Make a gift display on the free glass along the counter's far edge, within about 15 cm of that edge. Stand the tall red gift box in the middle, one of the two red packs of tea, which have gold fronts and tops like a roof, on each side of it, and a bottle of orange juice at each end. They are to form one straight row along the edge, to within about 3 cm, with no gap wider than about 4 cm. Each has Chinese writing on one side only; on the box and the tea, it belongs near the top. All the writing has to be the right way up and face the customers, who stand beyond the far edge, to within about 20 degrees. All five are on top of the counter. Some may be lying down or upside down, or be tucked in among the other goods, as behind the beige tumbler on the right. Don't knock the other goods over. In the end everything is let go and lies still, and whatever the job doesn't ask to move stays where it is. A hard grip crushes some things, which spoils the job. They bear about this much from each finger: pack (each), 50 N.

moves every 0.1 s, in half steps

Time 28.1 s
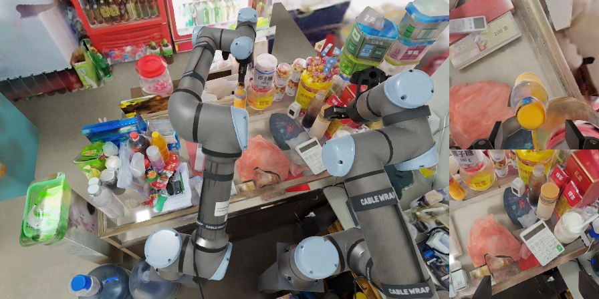C558 R593661377503589546600500492088 L521717479500600500516500599067

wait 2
L490498499
L461492493
L417482486
L366468473
L315456454
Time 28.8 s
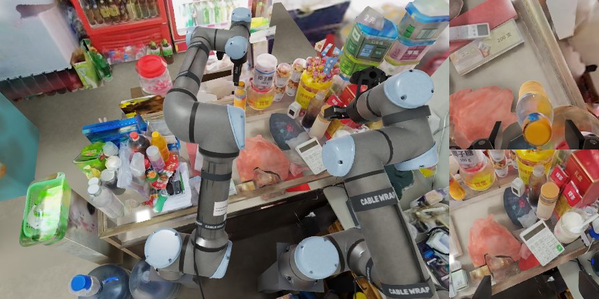C558 R593661377503589546600500492088 L512716477500600499516501599067

L273452429500498500500
L313462436
L294462412
L280466384
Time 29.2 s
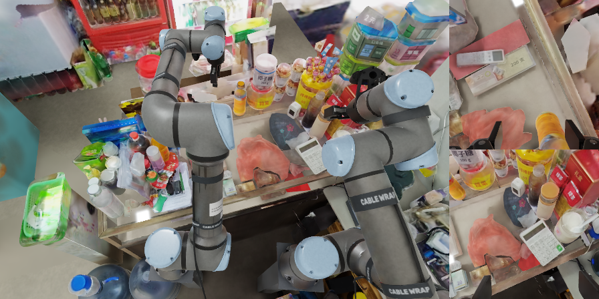C558 R593661377503589546600500492088 L488711469500600499515501599067

L323474402
L305478373502498500500
L299486343
L341492368
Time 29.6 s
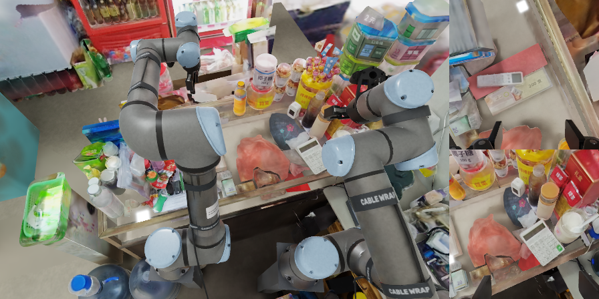C558 R593661377503589546600500492088 L464709454500600499515500599067

L335498341500496500500
L342510320
L344520296
L381518334
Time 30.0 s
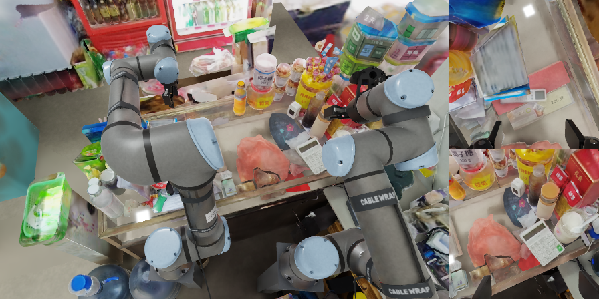C558 R593661377503589546600500492088 L444709434500600499513501599067

L396526331
L415530337
L427534340502498500500
L442534358
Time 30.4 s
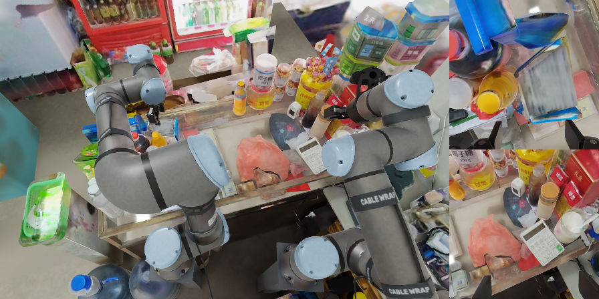C558 R593661377503589546600500492088 L433713414500600499513501599067

L459528391
L475520427
L487512457
L493506478
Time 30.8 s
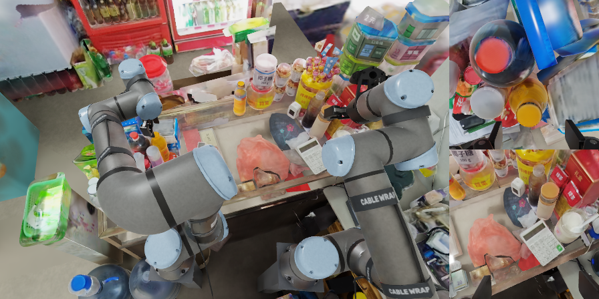C558 R593661377503589546600500492088 L429716404500600500512500599067

L497502490
L498500496
hold
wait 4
L500508502500500500494
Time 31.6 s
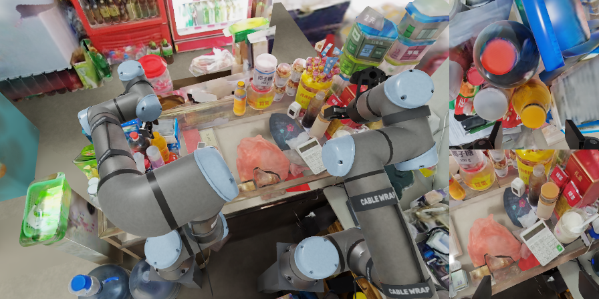C558 R593661377503589546600500492088 L429716403500600500512500599067

L498516502500500500494
L498518502500500500494
L500524502
L500526502
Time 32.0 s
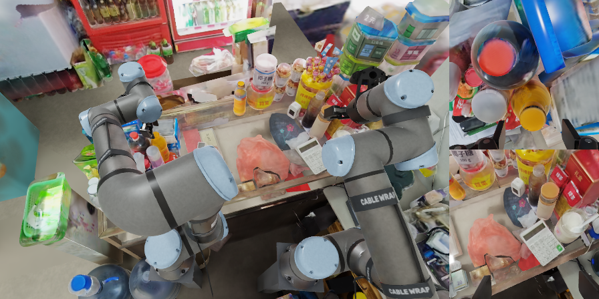C558 R593661377503589546600500492088 L429717403500600501512499599061

L500526502
L500526500
L500524500
L500524500
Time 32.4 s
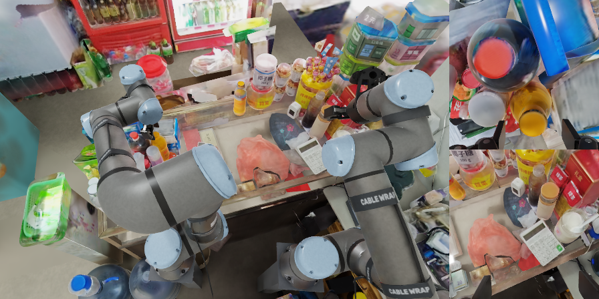C558 R593661377503589546600500492088 L429720403500600501512499599061

L500522500
L500520500
L500518500
L500516500
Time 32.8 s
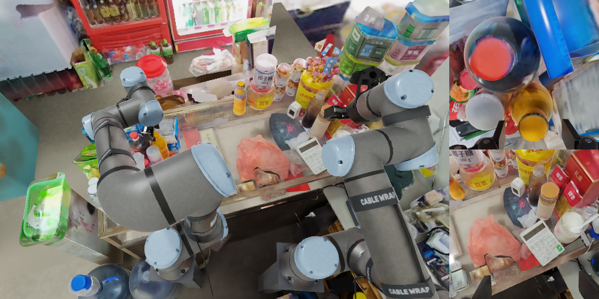C558 R593661377503589546600500492088 L429722403500600501512499599061

L500516500
L500514500
L502514500
L502512500
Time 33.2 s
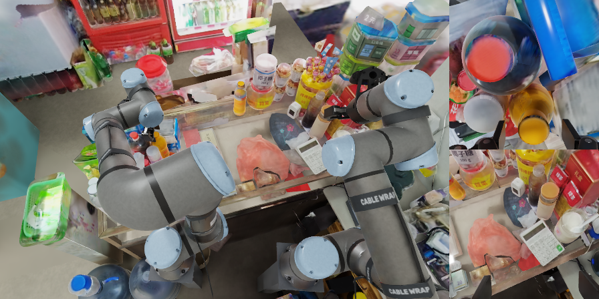C558 R593661377503589546600500492088 L429724403500600501512499599061

L502512500
L502512500
L500512500
L500512500
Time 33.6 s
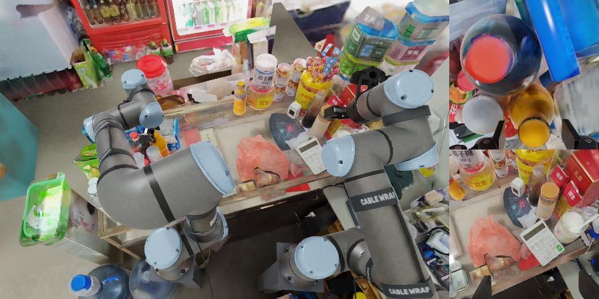C558 R593661377503589546600500492088 L429725403500600501512499599061

L500512500
L502512500
L502512500
L502510500
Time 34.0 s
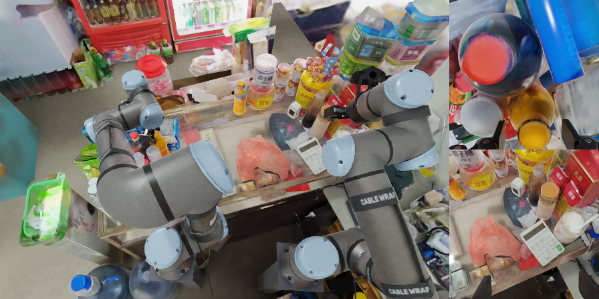C558 R593661377503589546600500492088 L429726403500600501512499599061

L502508500
L500506500
L500504500
hold
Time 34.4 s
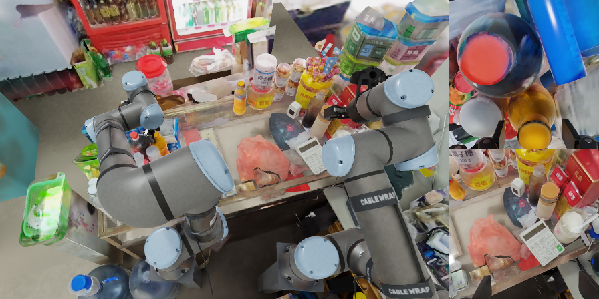C558 R593661377503589546600500492088 L429726403500600500512500599061

hold
hold
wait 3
L500500500500500500460
L500500500500500500460
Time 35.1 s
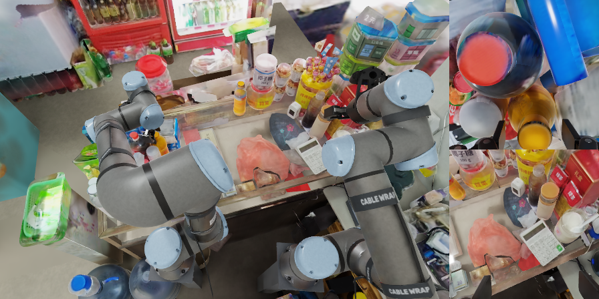C558 R593661377503589546600500492088 L429727403500600500512500599061

L500500500500500500460
hold
L500500500500500500460
L500500500500500500461
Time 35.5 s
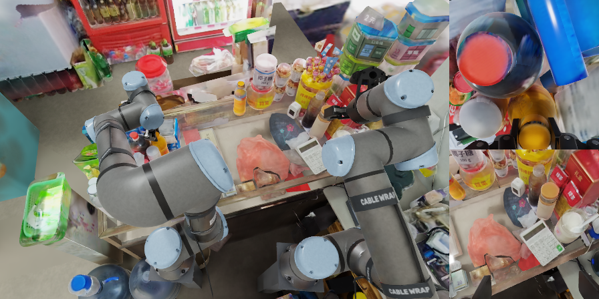C558 R593661377503589546600500492088 L429727403500600500512500599033

L500500500500500500467
L500500500500500500467
L500500500500500500467
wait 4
L500454500
L500408500
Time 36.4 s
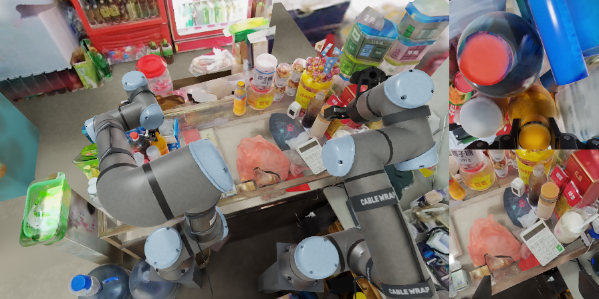C558 R593661377503589546600500492088 L429726403501600500512500599033

L500362500
L500330502
L500314500
L500354500
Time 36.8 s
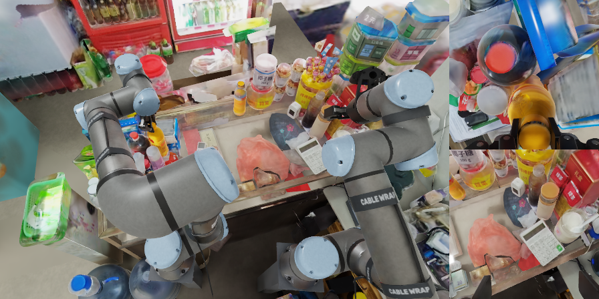C558 R593661377503589546600500492088 L429708403501600500512500599033

L502350498
L502346498
L500332500
L499348510500484502490
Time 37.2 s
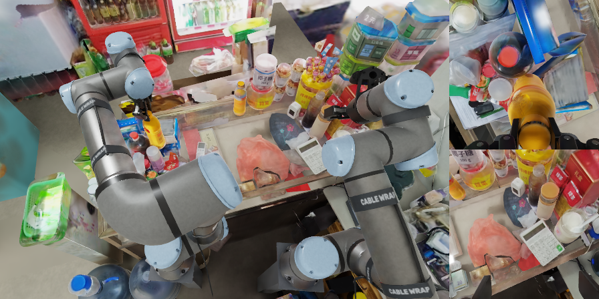C558 R593661377503589546600500492088 L429690403501600500512500599033

L495370522500470502490
L494398530500456502490
L491420539500446500490
L489432543500442500490
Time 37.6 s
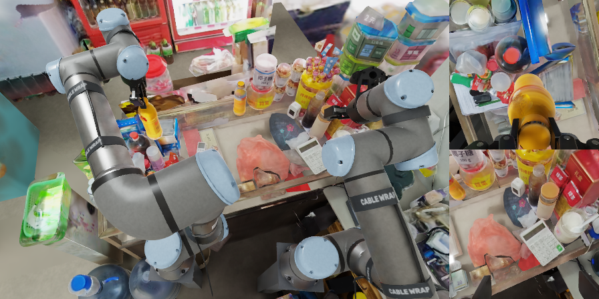C558 R593661377503589546600500492088 L428677406500600500496500600033

L489440545500440500490
L489448547500438500490
L489452547500438500490
L489458547500438500490
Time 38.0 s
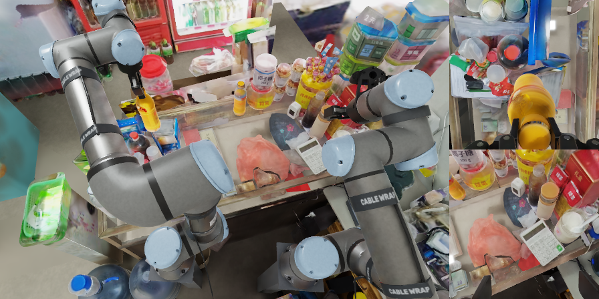C558 R593661377503589546600500492088 L427670412500600499471501596033

L489462547500438500490
L489468545500438500490
L491472545500438502490
L492478535502452502490
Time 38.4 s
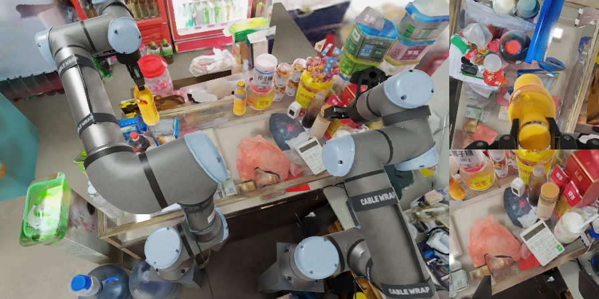C558 R593661377503589546600500492088 L425666417500600499447501585033

L492482537502452502490
L492486537500452500490
L491488541500446500490
L489492543500442500490
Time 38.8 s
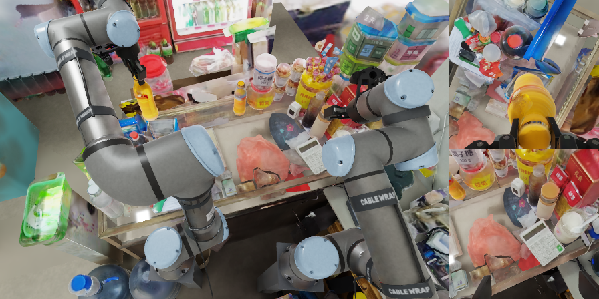C558 R593661377503589546600500492088 L424665421500600499431500572033

L489496545500440500490
L489500547500438500490
L489504547500438500490
L489508547500438500490
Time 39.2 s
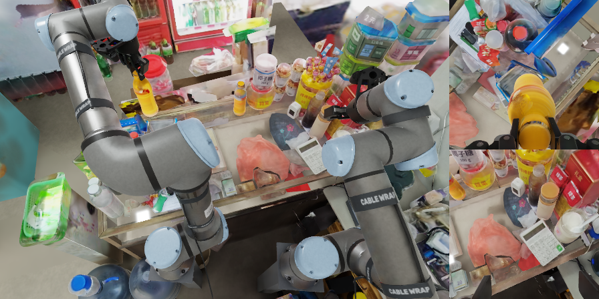C558 R593661377503589546600500492088 L423665427500600499415501552033

L492508535500452500490
L492510535502454500490
L492514535502454500490
L494512530502462502490
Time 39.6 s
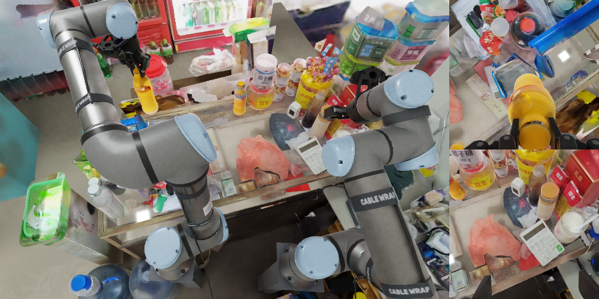C558 R593661377503589546600500492088 L422666431500600499406501534033

L494516532500460502490
L492518533500458502490
L492518529500462500490
L492520531500460500490
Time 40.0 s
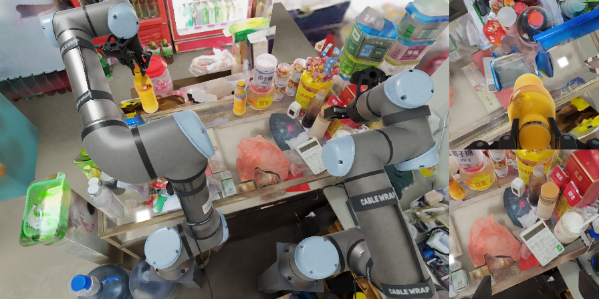C558 R593661377503589546600500492088 L421668434500600499402500519033

L492524533500458500490
L494524530502460500490
L494526532502460500490
L494530532502460500490
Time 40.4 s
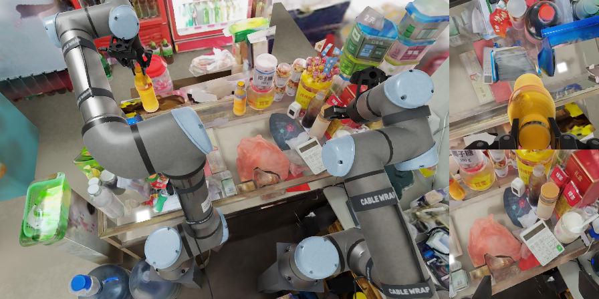C558 R593661377503589546600500492088 L420672438500600500400500501033

L494530530500460500490
L494534530500460500490
L494536528500460500490
L492534529500462500490
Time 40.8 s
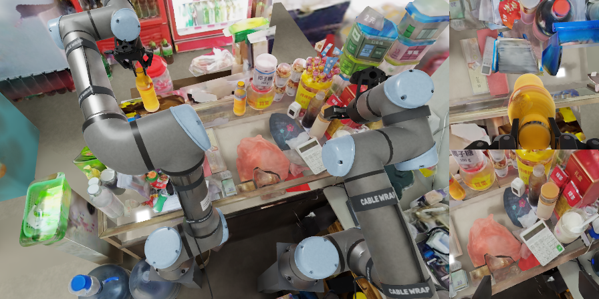C558 R593661377503589546600500492088 L420676442500600500401500484033

L494530524500468500490
L495530522500472500490
L495528520500474500490
L495526518500476500490
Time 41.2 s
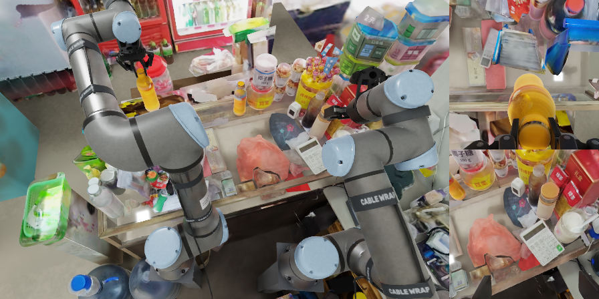C558 R593661377503589546600500492088 L419679444500600500404500471033

L497526516500478502490
L497524516500480502490
L497522514500482500490
L497516512500486500490
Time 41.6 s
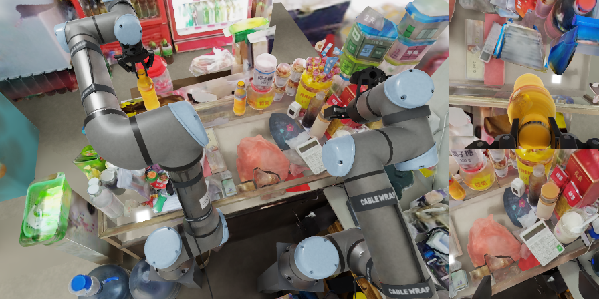C558 R593661377503589546600500492088 L418682446500600500407500463033

L497516510500488500490
L499514510500488500490
L499514508500490500490
L499514508500490500490
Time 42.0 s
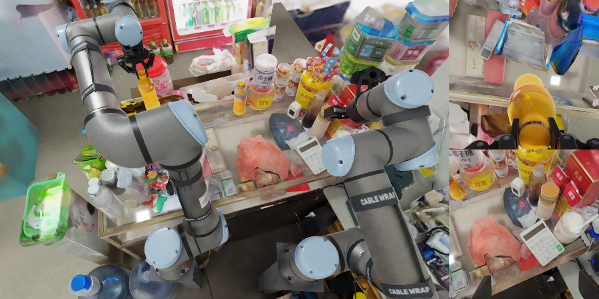C558 R593661377503589546600500492088 L418684447500600499409500459033

L499512508500490500490
L499512508500492500490
L498510506500492500490
L498510506502492500490
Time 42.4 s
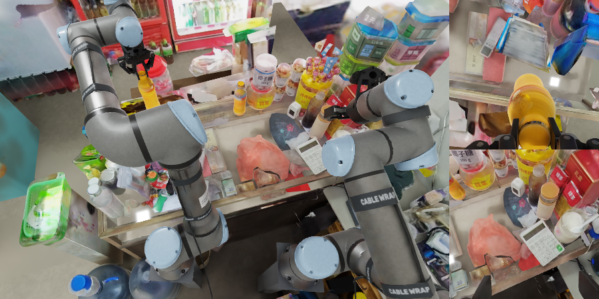C558 R593661377503589546600500492088 L418685448500600499411500455033

L500508506502494500490
L500508506502494500490
L500508504
L498508504500494500490
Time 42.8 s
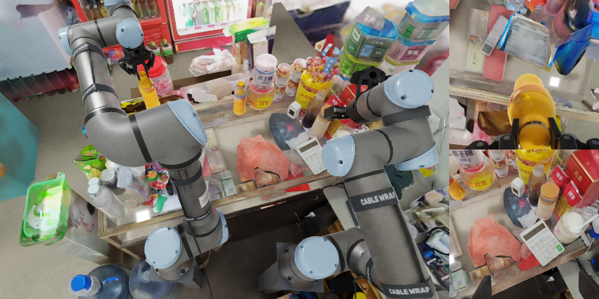C558 R593661377503589546600500492088 L418686449500600500412500453033

L498508504500494500490
L498508504500494500490
L498508506500494500490
L498508506
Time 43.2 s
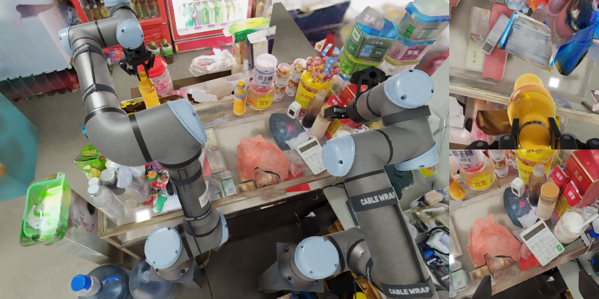C558 R593661377503589546600500492088 L418687449500600500413500451033

L498508506500494500490
L500506504
L500504504
hold
